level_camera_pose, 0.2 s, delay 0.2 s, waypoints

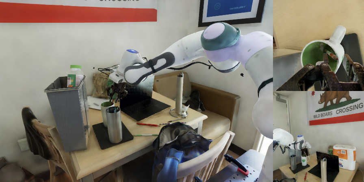R -161 403 907, -40 90 18, 91 36 19, 32. Camera 586, -1 36 93, 100 3 0
R460601477460590518591536519032

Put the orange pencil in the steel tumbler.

R459601477460590520591537519000
